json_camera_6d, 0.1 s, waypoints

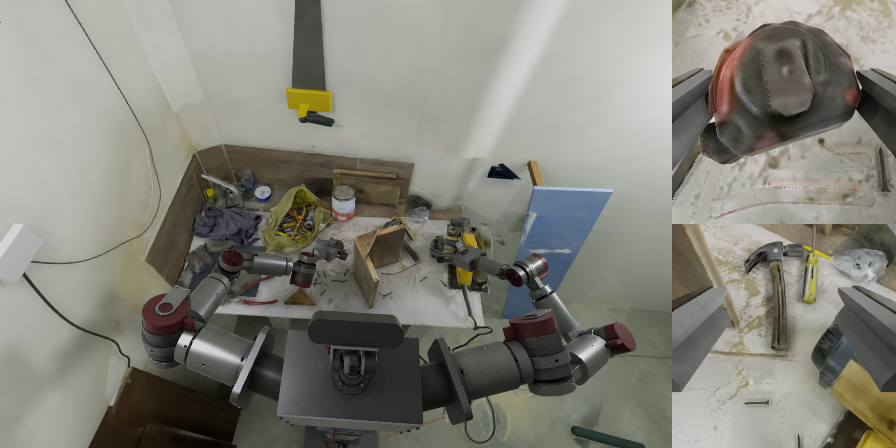R 398 87 1381, -40 -20 90, 85 -45 28, 59. L 1 100 1540, 27 -4 96, 86 45 -23, 72. Camera 1441, -1 -53 -85
{"right": {"position": [0.398, 0.087, 1.381], "rotation": [-0.346, -0.872, -0.346, 0.851, -0.447, 0.276], "gripper": 0.059}, "left": {"position": [0.001, 0.100, 1.540], "rotation": [0.427, -0.891, -0.153, 0.863, 0.452, -0.226], "gripper": 0.072}}

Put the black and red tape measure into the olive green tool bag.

{"right": {"position": [0.400, 0.087, 1.383], "rotation": [-0.347, -0.874, -0.340, 0.849, -0.447, 0.282], "gripper": 0.060}, "left": {"position": [-0.010, 0.077, 1.519], "rotation": [0.421, -0.894, -0.153, 0.867, 0.446, -0.222], "gripper": 0.057}}
